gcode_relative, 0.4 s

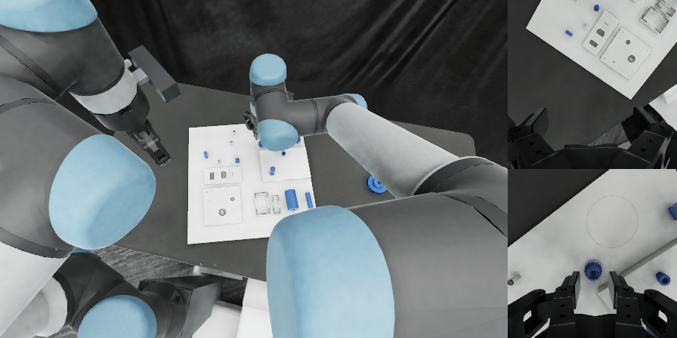R 531 68 58, 0 1 -100, -34 -94 0, 30. L 333 261 323, 0 2 -100, -64 -77 -2, 85. Camera 143 26 758, 37 7 -93, 18 -98 0

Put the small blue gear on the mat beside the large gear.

T1 G91 G1 X0.9 Y0.2 Z-3.6 A-0.1 B-0.1 C0.0 S29.6
